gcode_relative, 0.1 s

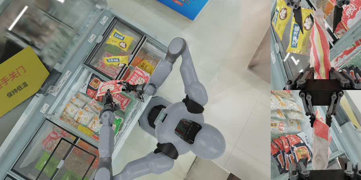R 502 -37 498, 82 32 -47, 57 -41 72, 69. L 552 34 495, 46 -56 -69, -57 41 -71, 27. Camera 320 21 1627, 4 -9 -99, -85 -52 2

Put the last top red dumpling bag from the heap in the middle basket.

T1 G91 G1 X-5.3 Y-1.3 Z2.8 A0.1 B0.1 C0.1 S69.9
T2 G91 G1 X-0.4 Y0.1 Z0.0 A0.0 B0.1 C-0.5 S0.0
